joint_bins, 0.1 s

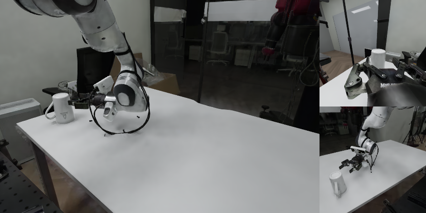R joints 5 65 1 -88 71 82 26, 485 317 116, -43 90 -1, 90 43 0, 88. Camera 51 -462 432, 75 52 -40, 57 -82 1

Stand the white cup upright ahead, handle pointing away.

129 127 128 127 129 129 127 255
